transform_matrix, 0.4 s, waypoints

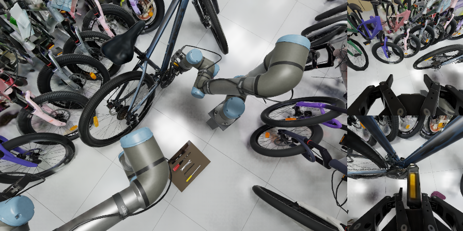R 432 -280 459, 33 6 -94, 18 -98 1, 42. L 310 628 870, 47 0 -88, -1 -100 0, 88. Camera 31 91 1579, 15 -12 -98, -63 -78 0
right matrix: 0.925 0.184 0.333 0.432 0.176 -0.983 0.055 -0.280 0.337 0.007 -0.941 0.459; gripper: 0.042
left matrix: 0.885 -0.006 0.466 0.310 -0.007 -1.000 0.000 0.628 0.466 -0.004 -0.885 0.870; gripper: 0.088

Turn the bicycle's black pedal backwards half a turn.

right matrix: 0.894 0.224 0.389 0.410 0.320 -0.925 -0.203 -0.170 0.314 0.306 -0.899 0.445
left matrix: 0.884 -0.005 0.468 0.310 -0.006 -1.000 0.001 0.628 0.468 -0.004 -0.884 0.870
